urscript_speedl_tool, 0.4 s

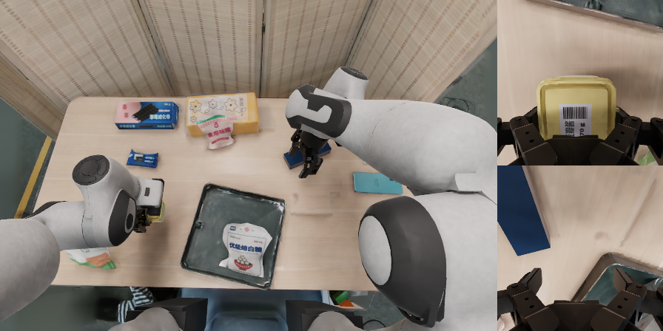R 143 807 340, -29 90 -32, 25 -25 -94, 85. L -304 816 197, 0 100 0, -1 0 -100, 65. Camera 913, -1 92 39, 100 1 0

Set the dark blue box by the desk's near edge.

speedl(in_tool([0.158, -0.096, 0.020, 0.30, -0.08, -0.37]), a=5) # right
rq_move(1) # right
speedl(in_tool([0.000, 0.000, 0.000, 0.00, 0.00, 0.00]), a=5) # left
rq_move(75) # left
